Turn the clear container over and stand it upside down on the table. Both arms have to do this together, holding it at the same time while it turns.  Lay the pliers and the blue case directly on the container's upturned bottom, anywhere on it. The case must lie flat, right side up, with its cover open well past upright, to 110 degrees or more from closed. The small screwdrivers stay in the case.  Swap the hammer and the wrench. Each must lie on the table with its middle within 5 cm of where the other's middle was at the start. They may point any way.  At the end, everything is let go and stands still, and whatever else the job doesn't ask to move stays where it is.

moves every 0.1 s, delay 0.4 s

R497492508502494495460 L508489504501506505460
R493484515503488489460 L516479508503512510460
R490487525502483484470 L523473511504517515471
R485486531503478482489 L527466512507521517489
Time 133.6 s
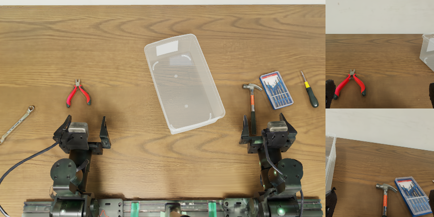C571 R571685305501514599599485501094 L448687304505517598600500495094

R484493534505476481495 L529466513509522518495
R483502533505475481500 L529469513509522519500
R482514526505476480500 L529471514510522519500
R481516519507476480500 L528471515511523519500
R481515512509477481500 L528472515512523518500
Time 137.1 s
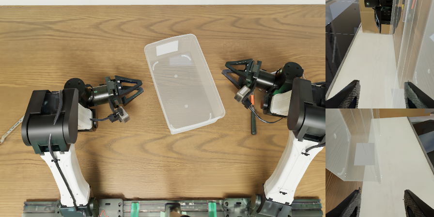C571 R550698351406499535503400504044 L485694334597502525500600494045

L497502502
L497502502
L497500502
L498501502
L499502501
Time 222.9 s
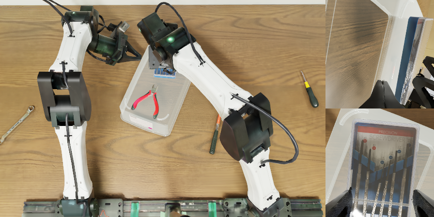C571 R503694353502591541600497500061 L483699356586551495551414502000

R502501498 L503497500
R501501499500499500506 L502499500
L502499501
R502501499500499499506
R502501499
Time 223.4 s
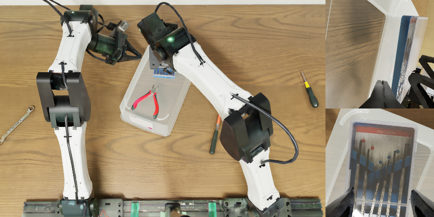C571 R503694353502591540600497500057 L483697356586550496550414501000

R502501499500499499506
R502501499
R502501499500500500506
R502501499
R502501499500500500506
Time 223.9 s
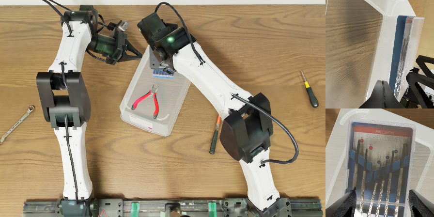C571 R503694353502591540600497500053 L484696356587549496549413501000

R502501499
R502501498500500500506
R502501499
R502501498499500500506
R501501498
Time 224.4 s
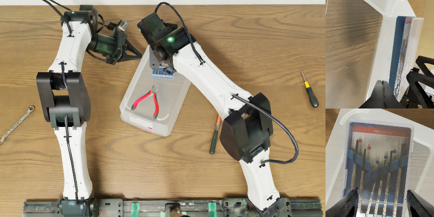C571 R503694353502591540600497501049 L484696356587549496549413501000

R501501499500500500506
R501501499
R501501499499500500506
R501501498
R501501499500500500506
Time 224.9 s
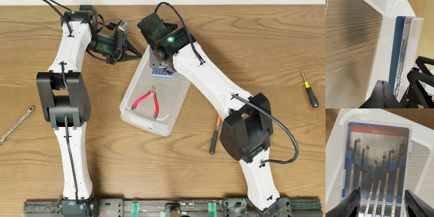C571 R503693353503591541600497500045 L484696356587549496549413501000

hold
R501501499500500500506
R501501499
R501501499500500500506
hold
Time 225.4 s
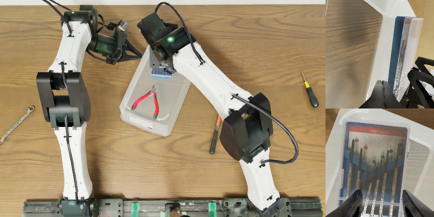C571 R503693353503591540600497500041 L484696356587549496549413501000

R501502499500500500506
R501501499
R501502499500500500506
R501501499
R501502499500500500506
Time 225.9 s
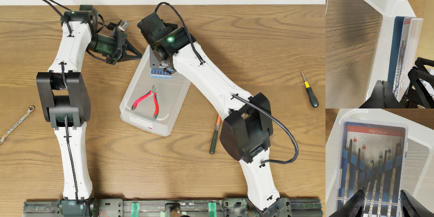C571 R503693353503591540600497500036 L484696356587549496549413501000

R501502499
R501501499500500500506
R501501499
R501501499499499500506
R501501498
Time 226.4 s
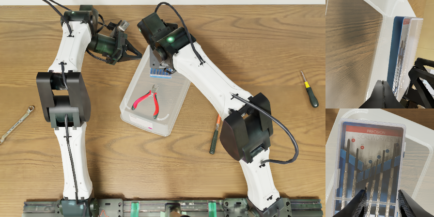C571 R503693353503591541600497500032 L484696356587549496549413501000

R500501499500499500506
hold
R500501499500500500506
R501502499
R500501499500500500506
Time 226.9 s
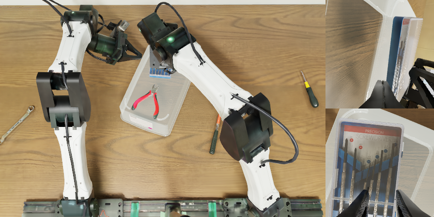C571 R504693353503591541600496501028 L484696356587549496549413501000

R500502499
R500501499500500500506
R500502499
R500502499499500501506
R500501499
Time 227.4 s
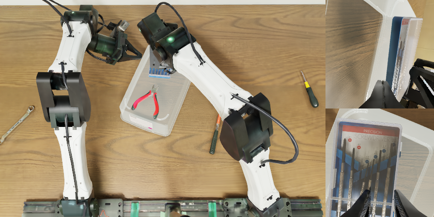C571 R504693353503591541600496501024 L484696356587549496549413501000

R500501499500500501506
hold
R500502499499500500506
R500502499
R500501499500500501506
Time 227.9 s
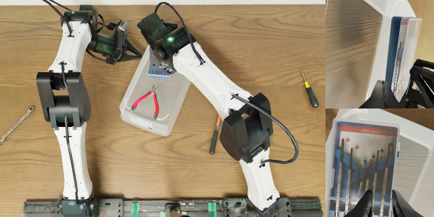C571 R504693353503591541600496501020 L484696356587549496549413501000

hold
R500501499500500501506
hold
R500501499500500501506
hold
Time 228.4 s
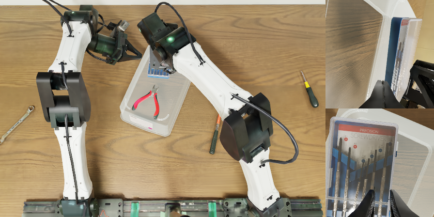C571 R504693353503592540600496501016 L484696356587549496549413501000

R500501499500500501506
hold
R500502499500500501506
hold
R500501499500500501506
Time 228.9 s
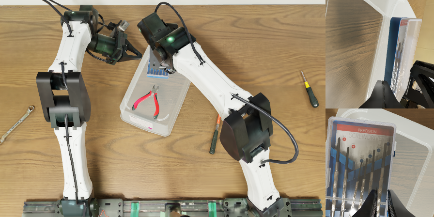C571 R504693353503592540600496501011 L484696356587549496549413501000

hold
R500502499500500501506
hold
R500501499500500501506
hold
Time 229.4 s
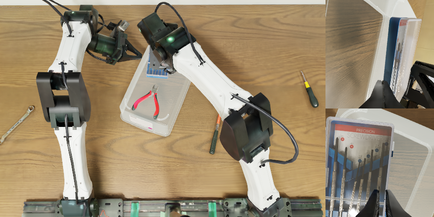C571 R504693353503591540600496501007 L484696356587549496549413501000

R500502499500500501506
hold
R500501499500500501506
hold
R500501499500500501506
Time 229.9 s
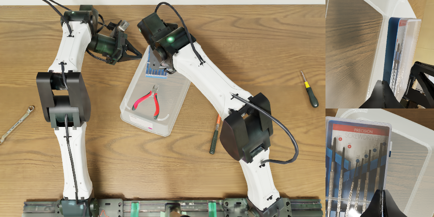C571 R504693353503591540600496501002 L484696356587549496549413501000

hold
R500502499500500501527
R500501499500500501527
R501501500500500500515
R501502499
R501501499
R501501499
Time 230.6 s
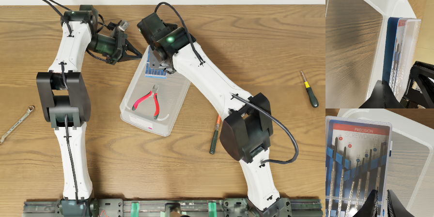C571 R503693353503591540600497501018 L484696356587549496549413501000

R502497499
R502493499
R501491499
R500489501
R499489504503502500500
R497489506504503500500
R494489507506505500540
R491489509507507500540
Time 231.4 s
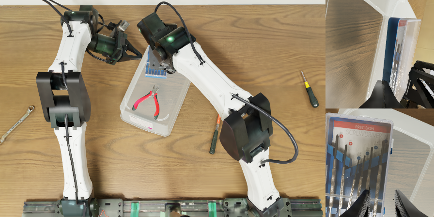C571 R503693352502592539600497501025 L484696356587549496549413501000

R490489510508509500540
R493489511508510499527
R498489511508509499516
R503489511508507499500
R506485511508506499500
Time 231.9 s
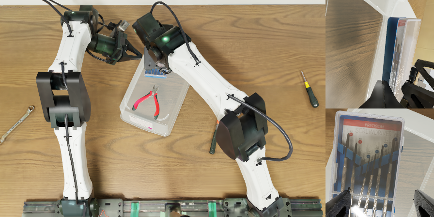C571 R499694352502592539600498500070 L484696356587549496549413501000

R508479512509506499500
R508479512509506499500
R508480512509505499500
R508482512508505499500
R507486511508504499500
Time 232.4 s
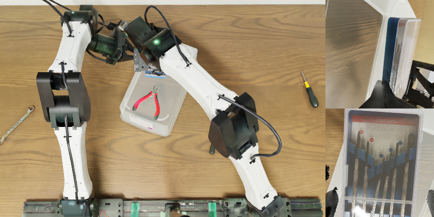C571 R496696351503592538600498497090 L484696356587549496549413501000

R506490508506503500500
R505491506505502500500
R507493503503502499500
R507492503503502500500
R506492503503502500500
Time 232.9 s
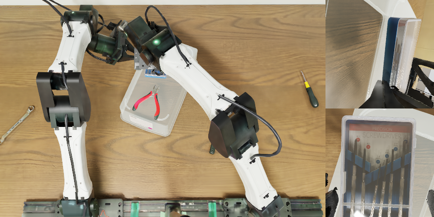C571 R497696353505591541600497494090 L484696356587549496549413501000

R507491503503502499500
R506489503504502500500
R506488503504502500500
R507488503503502500500
R506486503503502500500
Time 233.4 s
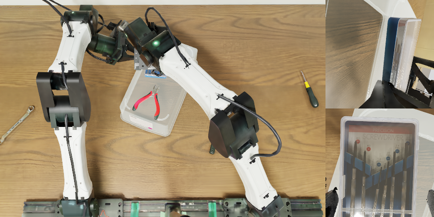C571 R496697354505591542600497494090 L484696356587549496549413501000

R506487503503502500500
R504487502503501500500
R503487501
R502489500
R501494500
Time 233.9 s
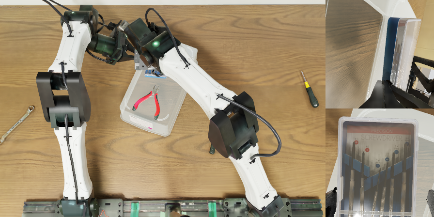C571 R497698354506590543600496493090 L484696356587549496549413501000

hold
R500503499
R500503499
R500503499
R500503500
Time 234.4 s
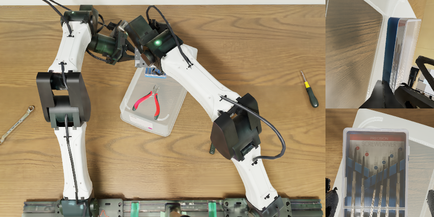C571 R497694354506589546600497492091 L484696356587549496549413501000

R500503499
R500503499
R500503500
R500503500
R499503500
R499503499
R500502500
R500502500
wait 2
R497502500500501500495
R496502500500501500495
R495502501500501500492
R494502503500502500492
R493502503500502501494
R492504504
R493505503
R494506503
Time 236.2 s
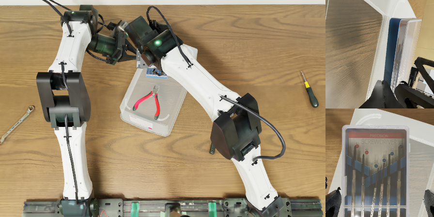C571 R498694354507589544600496492082 L484696356587549496549413501000

R494505502
R494505502
R495505501
R497503501
hold
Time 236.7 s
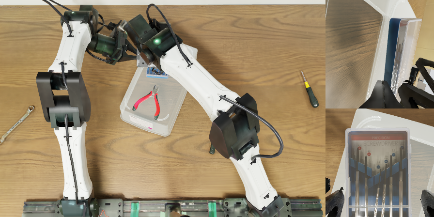C571 R497693354507589545600497490079 L484696356587549496549413501000

hold
hold
hold
hold
R502500500
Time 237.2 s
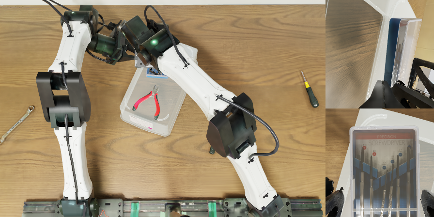C571 R496695355507589544599497490079 L484696356587549496549413501000

R503499500501499499500
R503499500
R503500500
R502500499
R502500499
R503499499
R502497499
R501495500
R500493501
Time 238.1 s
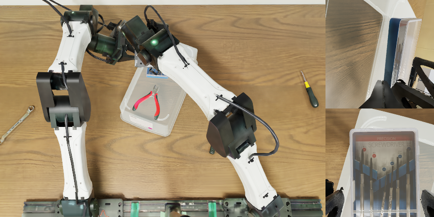C571 R496695355507589545599497490079 L484696356587549496549413501000

R500492501
R501493501
R500493500
R500494500
R500496500
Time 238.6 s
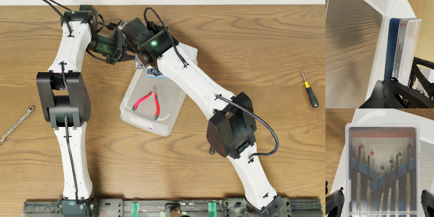C571 R496696354508589544599496491079 L484696356587549496549413501000

hold
hold
hold
hold
hold
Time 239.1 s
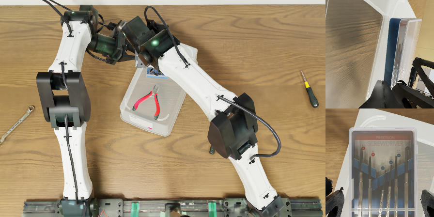C571 R496694355507589545600497491079 L484696356587549496549413501000

R500500500499500500495
R500500500499500500495
R499500500500500501492
R498499501500500501492
R498500501500500501492
R498500501500500501492
R498500501500500501495
R499500501500500501495
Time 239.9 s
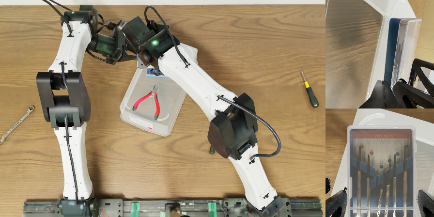C571 R496695354507589545600496491070 L484696356587549496549413501000

R499500501500500501506
R499501500
hold
hold
R500498500500500500504
